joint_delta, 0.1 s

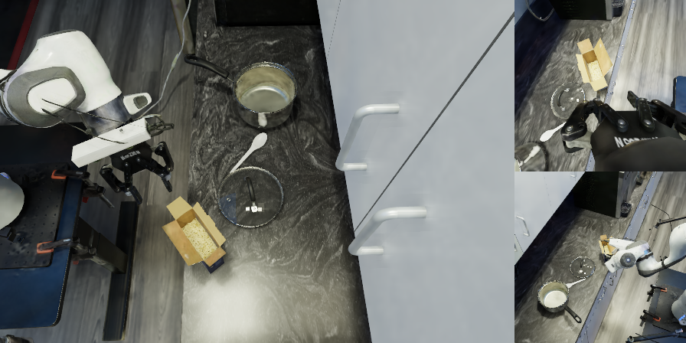R joints 0 -13 0 -150 -60 142 -56, 477 -89 156, 30 -54 -79, -95 -25 -19, 66. Camera 675 -422 880, 3 45 -89, 100 -7 0

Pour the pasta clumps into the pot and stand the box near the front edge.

R493574517511294525487501
